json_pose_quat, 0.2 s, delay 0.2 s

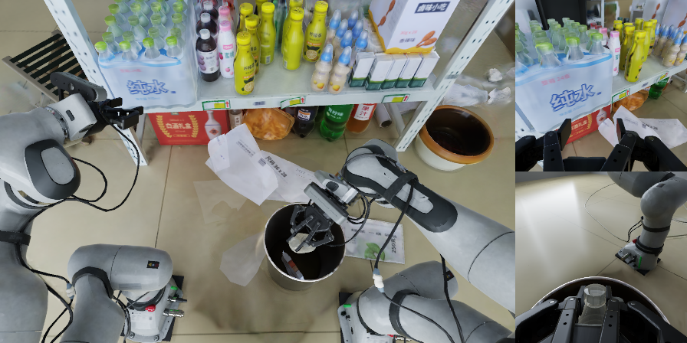R 114 -81 313, -60 57 -56, 69 72 1, 30. L 361 382 540, 80 -32 -50, -37 -93 0, 66. Camera -173 11 1138, 52 3 -85, 9 -100 2
{"right": {"position": [0.114, -0.081, 0.313], "rotation": [0.434, -0.327, -0.821, -0.176], "gripper": 0.030}, "left": {"position": [0.361, 0.382, 0.540], "rotation": [0.096, 0.851, -0.163, 0.490], "gripper": 0.066}}

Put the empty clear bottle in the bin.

{"right": {"position": [0.116, -0.081, 0.231], "rotation": [0.429, -0.335, -0.821, -0.174], "gripper": 0.000}}
